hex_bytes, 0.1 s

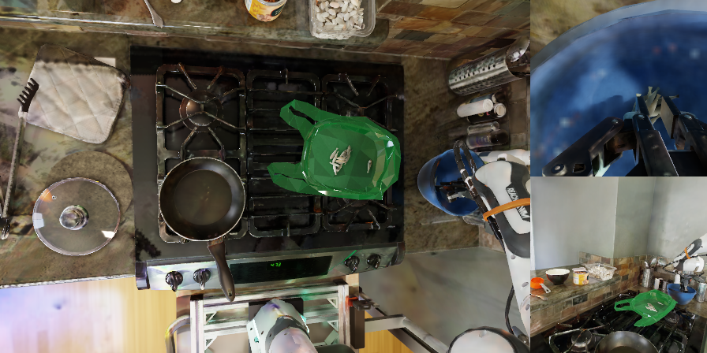R 717 733 -44, 0 100 0, -90 0 -43, 20. Camera 770, 21 98 -1, 98 -21 0

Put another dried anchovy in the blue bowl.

7FF7F87FF800800800C64
